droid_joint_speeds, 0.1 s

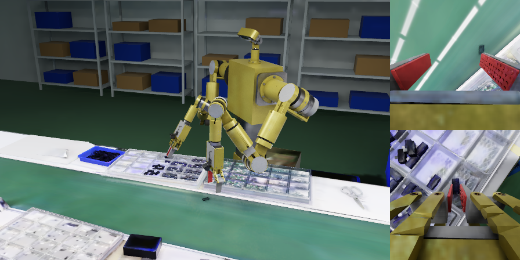R joints -81 105 -160 107 -27 -112 -122, 442 -128 42, 50 -1 -87, -2 -100 0, 13. L joints -121 -83 108 -117 -26 143 -33, 408 429 113, 0 -1 -100, -1 -100 1, 83. Camera 958 1672 870, -33 -88 -34, -94 35 0

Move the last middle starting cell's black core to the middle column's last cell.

[0.20, 0.19, 0.01, 0.14, 0.05, -0.40, -0.12, 0.88, 0.00, 0.00, 0.00, 0.00, 0.00, 0.00, 0.00, 0.00]
